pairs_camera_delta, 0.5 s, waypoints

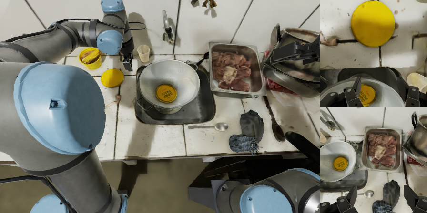R 359 -129 457, -2 -1 100, 100 1 2, 88. L -146 -213 817, 2 41 91, -1 -91 41, 71. Camera 901, 1 -44 -90

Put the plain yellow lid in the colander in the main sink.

L: position x=-56 y=+8 z=+70 rotation rx=-2.4 ry=-12.5 rz=-21.7 grip=-1
